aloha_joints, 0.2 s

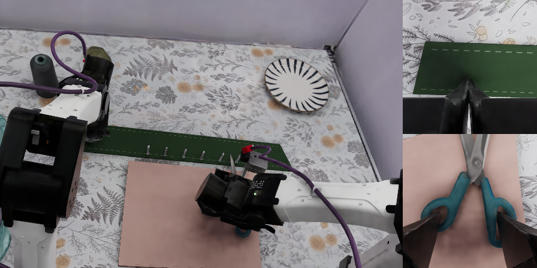R joints 59 95 53 -39 36 78, 211 -91 29, 56 -21 -80, -36 -93 0, 77. L joints -14 113 75 -28 -4 -7, 408 215 20, 40 -3 -92, -9 -100 -1, 0. Camera -112 203 858, 52 -25 -82, -13 -97 22
[-0.239, 1.972, 1.307, -0.493, -0.062, -0.126, 0.00, 1.030, 1.665, 0.923, -0.689, 0.623, 1.363, 0.84]

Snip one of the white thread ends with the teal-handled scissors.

[-0.237, 1.989, 1.296, -0.461, -0.059, -0.124, 0.00, 1.003, 1.653, 0.925, -0.673, 0.638, 1.314, 0.85]
